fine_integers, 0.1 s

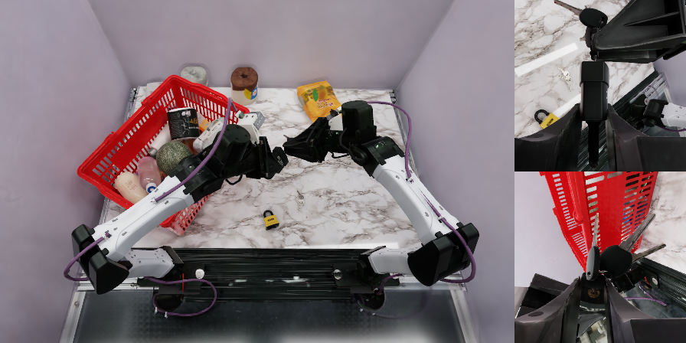R 291 -52 293, 41 77 -49, -28 -40 -87, 25. L 234 -4 294, 53 -71 -46, -42 -70 58, 24. Camera -151 56 973, 47 -2 -88, 0 -100 2
29061,-5185,29302,-20122,5666,-2562,2536,23360,-409,29442,21757,-2266,9024,2380

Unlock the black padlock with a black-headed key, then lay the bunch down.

28662,-4839,29337,-20444,5405,-1868,0,23354,-525,29635,21660,-2303,9039,0
